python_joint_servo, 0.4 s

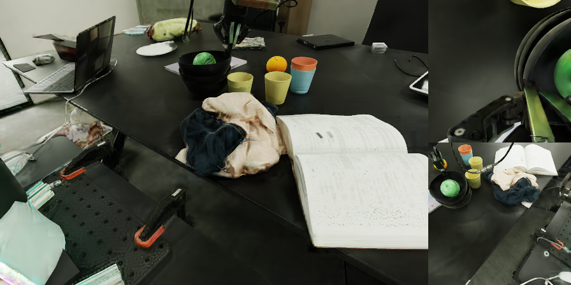R joints 7 61 13 -55 -4 107 -49, 717 211 119, -17 9 -98, -89 42 19, 4. Camera 56 -314 371, 60 54 -59, 66 -75 -3
arm.servo_j([0.119, 1.059, 0.228, -0.958, -0.075, 1.874, -0.860])
arm.gripper.move(0.004)

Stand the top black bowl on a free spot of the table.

arm.servo_j([0.119, 1.054, 0.227, -0.957, -0.075, 1.856, -0.856])
arm.gripper.move(0.000)
